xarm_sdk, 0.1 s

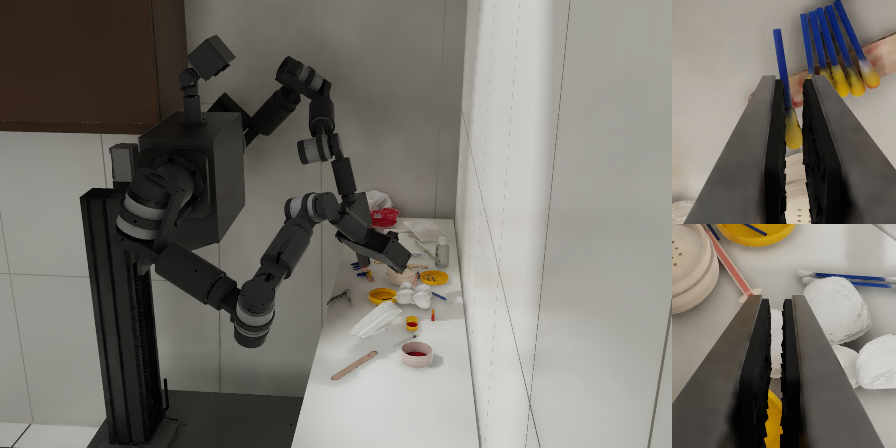R 500 -108 86, 50 55 -67, 74 -67 0, 3. L 410 15 46, 24 -9 -97, 17 98 -5, 4. Camera 526 -1776 800, -10 93 -34, 99 10 0
right.set_servo_cartesian([500.0, -107.6, 86.5, -179.8, -47.9, 47.8])
right.set_gripper_position(28)
left.set_servo_cartesian([410.4, 14.8, 46.1, -176.8, 14.6, 171.2])
left.set_gripper_position(44)

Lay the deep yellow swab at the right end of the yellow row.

right.set_servo_cartesian([500.0, -107.6, 86.5, -179.8, -47.8, 47.8])
right.set_gripper_position(19)
left.set_servo_cartesian([411.3, 13.7, 47.5, -176.8, 14.7, 170.9])
left.set_gripper_position(5)
